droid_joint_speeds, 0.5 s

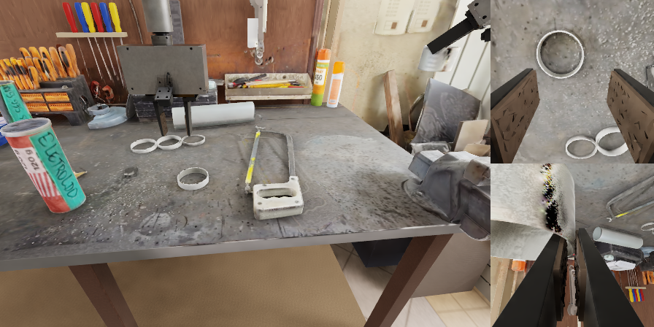R joints 66 72 -121 -71 63 -69 -72, 654 -431 293, 56 43 -70, -62 79 -1, 4. L joints -48 55 24 -70 39 -91 -47, 545 145 141, 0 0 -100, 0 100 0, 46. Torso joints 0. Base. Head 0 32. Camera 76 -2 342, 85 0 -53, 0 -100 0

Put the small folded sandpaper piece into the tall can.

[0.00, 0.00, 0.00, 0.00, 0.00, 0.00, 0.00, 1.00, 0.00, 0.00, 0.00, 0.00, 0.00, 0.00, 0.00, 0.41, 0.000, 0.038, 0.031, 0.034, 0.00, 0.00]
